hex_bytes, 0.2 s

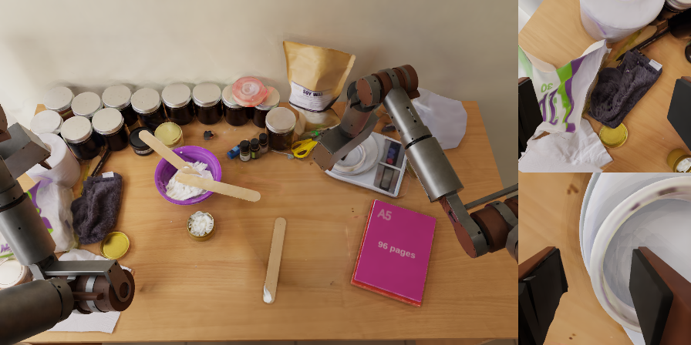R 182 928 556, -7 99 8, 76 0 65, 37. L -458 778 430, -4 96 29, 76 -16 63, 72. Camera 989, 0 87 49, 100 0 0

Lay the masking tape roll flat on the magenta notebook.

7F88058508008008008E9800800800800800800000
